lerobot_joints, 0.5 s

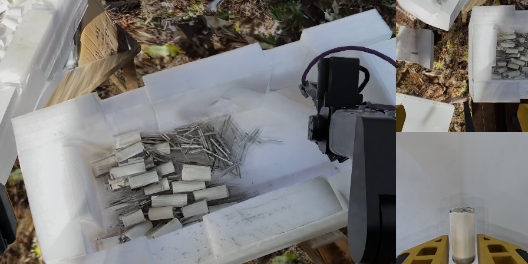R joints -23 115 56 -6 26 -33, 340 -375 48, 17 -55 -81, 2 -82 57, 20. L joints 13 78 98 -83 7 11, 279 193 378, 47 -1 -88, 0 -100 2, 93. Camera 67 8 887, 40 -14 -91, -33 -94 0
{"right_j1.pos": -22.9, "right_j2.pos": 115.0, "right_j3.pos": 55.7, "right_j4.pos": -5.7, "right_j5.pos": 26.1, "right_j6.pos": -33.2, "right_grip.pos": 21, "left_j1.pos": 13.0, "left_j2.pos": 77.8, "left_j3.pos": 98.0, "left_j4.pos": -82.9, "left_j5.pos": 6.8, "left_j6.pos": 10.7, "left_grip.pos": 100}

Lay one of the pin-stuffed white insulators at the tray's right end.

{"right_j1.pos": -23.2, "right_j2.pos": 118.8, "right_j3.pos": 55.4, "right_j4.pos": -3.9, "right_j5.pos": 25.7, "right_j6.pos": -32.9, "right_grip.pos": 17, "left_j1.pos": 13.0, "left_j2.pos": 77.8, "left_j3.pos": 98.0, "left_j4.pos": -82.9, "left_j5.pos": 6.8, "left_j6.pos": 10.7, "left_grip.pos": 100}
